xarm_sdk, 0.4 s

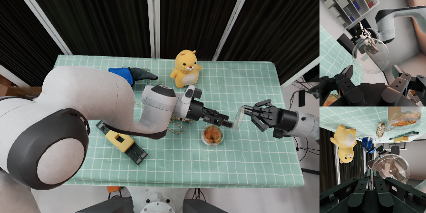R 449 -330 183, 31 95 -9, -95 31 -1, 4. L 405 -262 175, -30 -95 -3, -53 14 83, 85. Camera 199 -15 845, 36 1 -93, 2 -100 0
right.set_servo_cartesian([449.3, -329.6, 183.1, -175.2, 84.6, -103.3])
right.set_gripper_position(45)
left.set_servo_cartesian([405.4, -262.0, 175.4, 91.9, -33.5, -18.7])
left.set_gripper_position(850)

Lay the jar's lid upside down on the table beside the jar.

right.set_servo_cartesian([441.5, -350.1, 185.7, -176.5, 68.5, -103.2])
right.set_gripper_position(0)
left.set_servo_cartesian([425.1, -190.8, 201.5, 102.3, -40.7, -29.0])
